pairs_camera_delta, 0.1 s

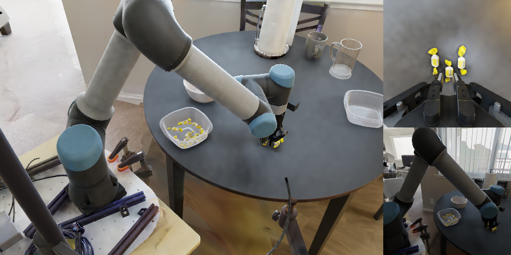R 270 43 1206, 0 70 71, 70 51 -50, 21. Camera 916, 0 -70 -71

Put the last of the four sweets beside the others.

position x=-29 y=-37 z=-28 rotation rx=+0.0 ry=+2.5 rz=+2.6
